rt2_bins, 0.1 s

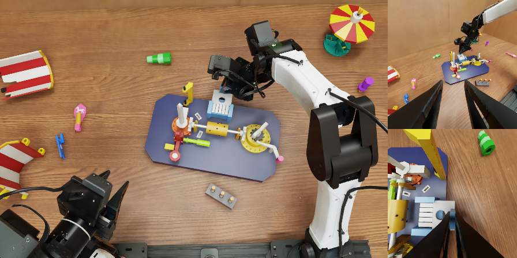R 429 -55 72, 9 51 -86, 98 -20 -2, 8. L 141 182 280, 80 -45 -41, -50 -87 -2, 39. Camera 30 36 886, 33 -1 -94, -2 -100 0

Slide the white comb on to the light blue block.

0 128 130 128 128 128 128 255 128 128 128 128 128 128 144
